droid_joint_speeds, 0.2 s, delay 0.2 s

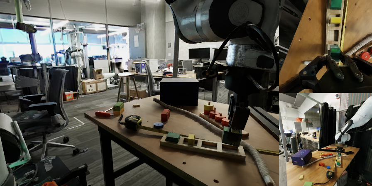R joints 1 12 -19 -130 12 139 36, 499 -147 57, -4 9 -100, 89 45 1, 25. Camera 61 -304 257, 63 75 -21, 76 -65 -3

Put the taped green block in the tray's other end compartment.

[0.00, 0.00, 0.00, -0.01, 0.00, 0.00, 0.00, 1.00]
